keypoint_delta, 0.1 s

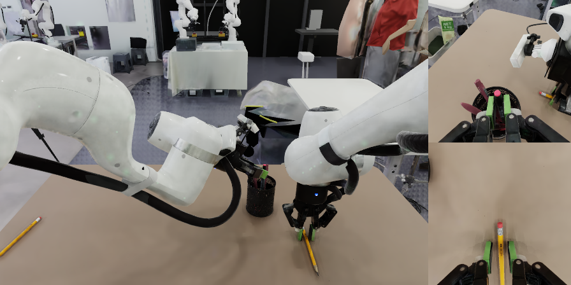R 240 579 588, -1 99 -10, 100 0 -4, 21. L 129 457 704, 77 56 30, 43 -11 -90, 10. Camera 593, 0 46 89, 100 1 0

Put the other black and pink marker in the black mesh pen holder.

R500502501520500499479499500 L500506499505497491494500512
